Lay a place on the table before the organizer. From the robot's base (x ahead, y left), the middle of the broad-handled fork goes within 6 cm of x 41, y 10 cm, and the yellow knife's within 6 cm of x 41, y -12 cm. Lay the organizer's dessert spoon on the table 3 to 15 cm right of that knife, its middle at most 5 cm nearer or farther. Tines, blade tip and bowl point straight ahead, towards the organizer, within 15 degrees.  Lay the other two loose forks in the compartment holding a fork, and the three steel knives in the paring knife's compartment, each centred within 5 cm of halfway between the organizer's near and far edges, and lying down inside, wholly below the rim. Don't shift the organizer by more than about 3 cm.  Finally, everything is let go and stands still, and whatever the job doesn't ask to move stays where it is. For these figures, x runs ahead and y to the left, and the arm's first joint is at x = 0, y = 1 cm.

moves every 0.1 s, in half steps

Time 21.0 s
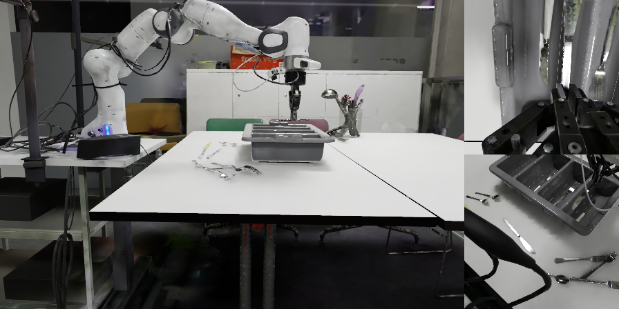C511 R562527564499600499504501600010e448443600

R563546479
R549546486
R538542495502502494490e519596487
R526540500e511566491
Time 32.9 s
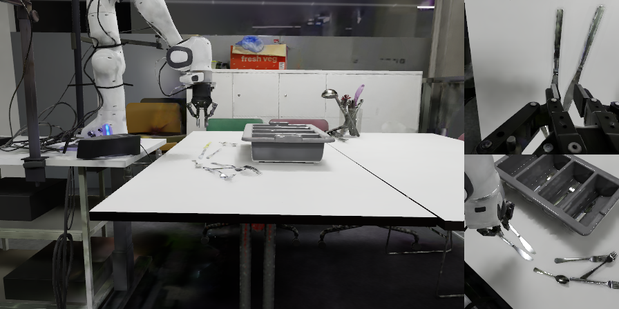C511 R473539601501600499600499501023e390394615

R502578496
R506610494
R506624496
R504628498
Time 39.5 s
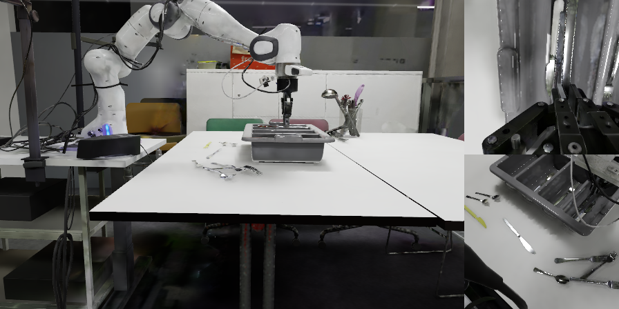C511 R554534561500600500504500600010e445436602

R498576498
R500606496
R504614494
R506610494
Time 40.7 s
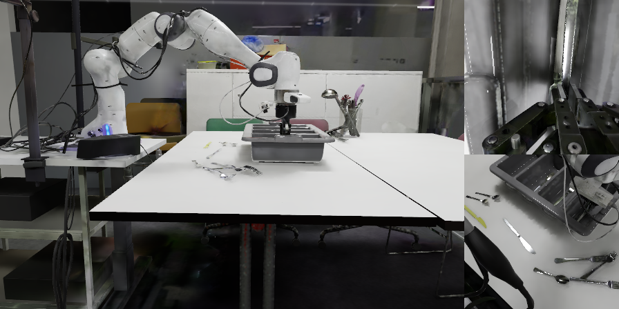C511 R553556561499600500505500600010e450445600

R506502498
R504502498
hold
hold
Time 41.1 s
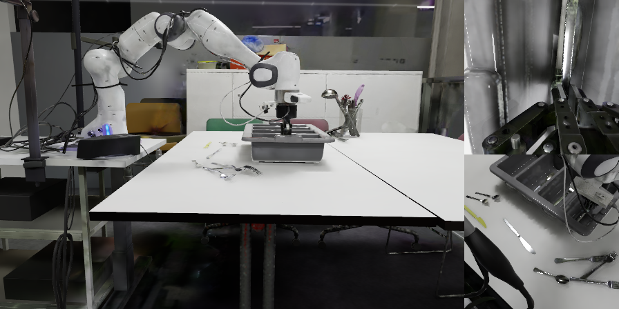C511 R554557560501600500504500600010e450446600

hold
R496500502
R496500502
R496500502
R496500500
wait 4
R498496500500500502514
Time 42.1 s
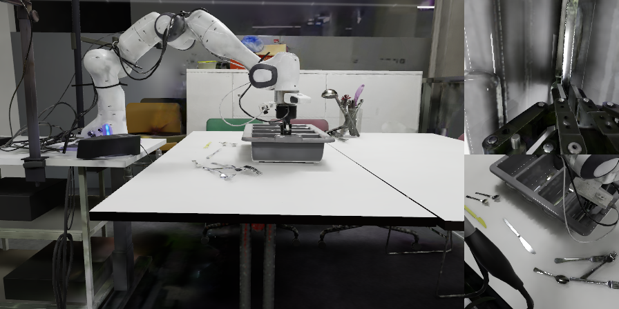C511 R554557560501600500504500600010e450446600

R498496500500500502513
R498496500500500502513
R498496500500500502505
hold
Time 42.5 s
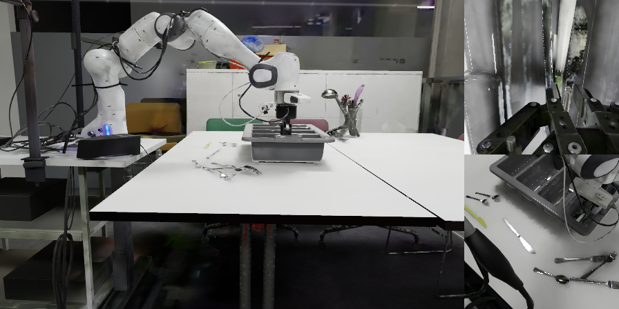C511 R554557560501600500504500600023e450446600

hold
hold
hold
hold
hold
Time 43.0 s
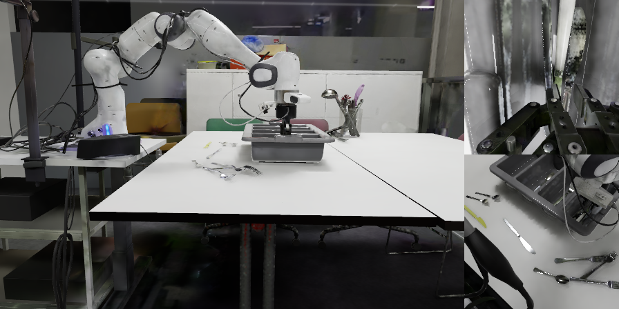C511 R553557560500600500504500600023e450445600

hold
R500476500
R502454500
R500408500
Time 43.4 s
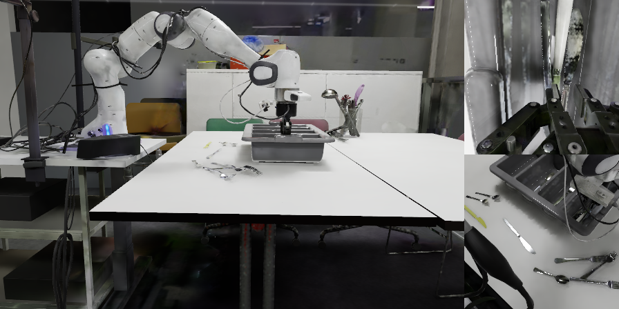C511 R553554561500600501504499600023e449444601

R496372500
R471366514498514500500
R444374526498528500500
R398416554496558502500
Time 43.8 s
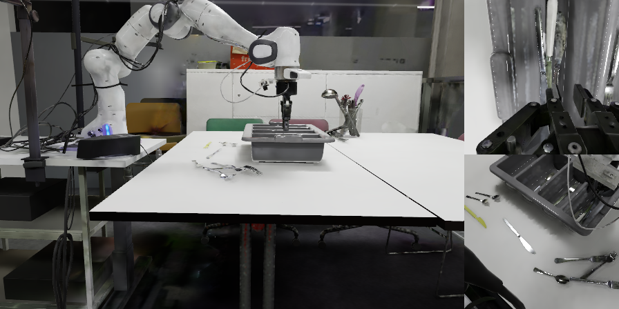C511 R552534562501600502511498599023e444433603

R360452581496582504500
R339484596498602502500
R335498598496612498500
R336504594498616496500
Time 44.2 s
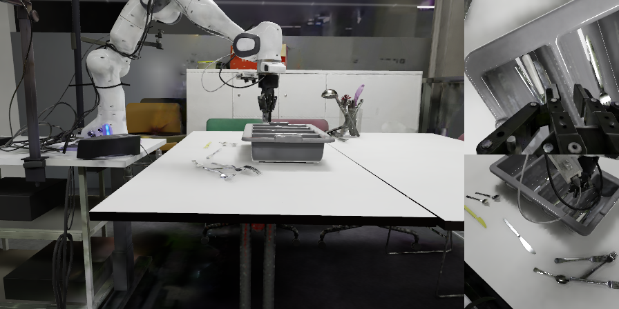C511 R534530575498600500554501584023e432417612

R340502588498618496500
R344500586498620494500
R350498583497620492500
R348506585497620492500
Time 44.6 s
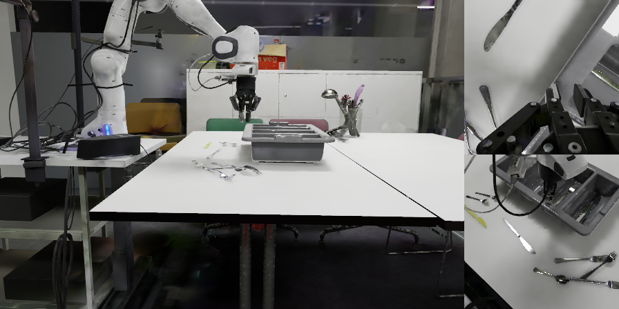C511 R514531588497600501592502540023e418405618

R344514588495618492500
R354524583495600492500
R365530576495584492500
R396526558497558492500
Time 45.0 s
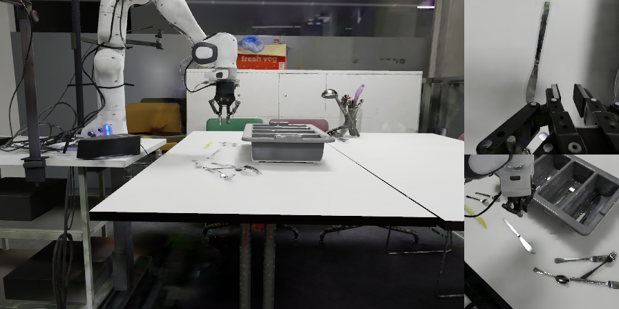C511 R494536601497600500600503493023e405399619

R423520540497538492500
R457508519497522490500
R482500505497512490500
R498494498497508492500
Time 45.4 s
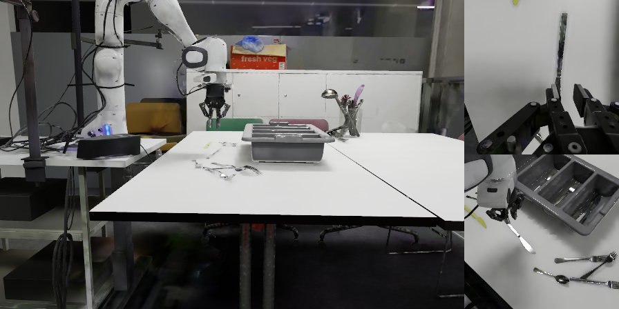C511 R485539605497600501598503482023e400397618

R504492496497506492500
R508494495497506492500
R506494496497506492500
R504496496498504494500
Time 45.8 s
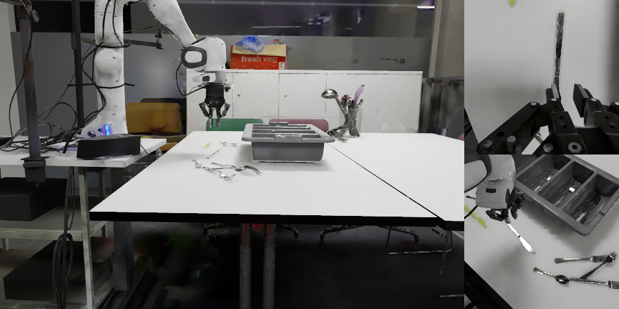C511 R486538604499600500598501480023e399396618

R502496498
hold
hold
hold
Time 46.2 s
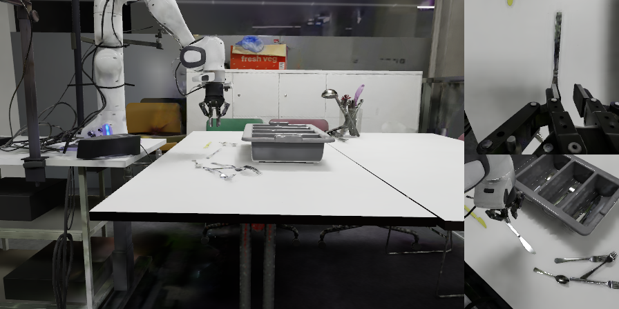C511 R486538604501600500598499480023e398396618

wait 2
Re502500500
Re504500500
R502502500e504502500
R502502502e504502498
R504502502500502502500e506502498
R504500502e506502496
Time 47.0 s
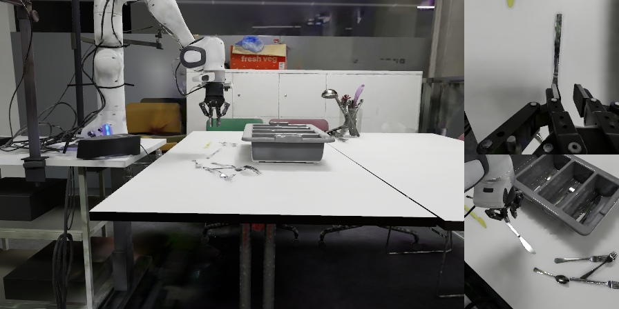C511 R486538605501600500598499480023e398396618

R504500498e506502496
R504500498e506502496
R504500496
R504500496
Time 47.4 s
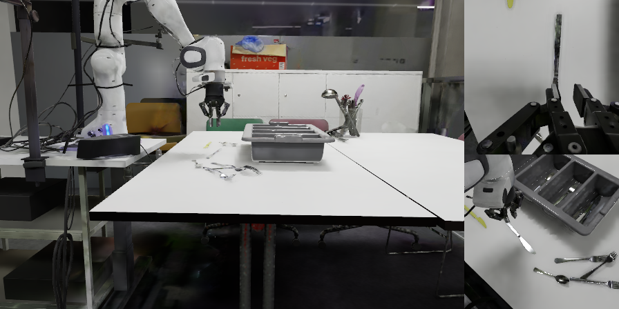C511 R486538605501600500598499479023e398396617

R504500498
R504500500
hold
hold
